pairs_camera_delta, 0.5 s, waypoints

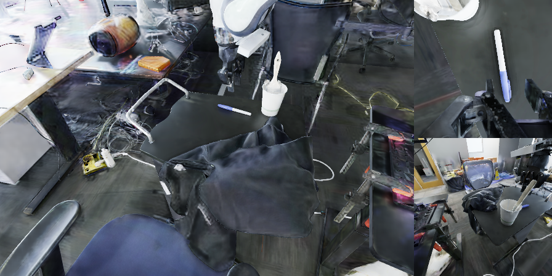R 100 -190 816, 18 70 69, -59 64 -50, 42. Camera 547, -2 -72 -69

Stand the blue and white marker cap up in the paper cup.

position x=-30 y=+19 z=+46 rotation rx=-7.1 ry=-2.6 rz=-6.5 grip=-1
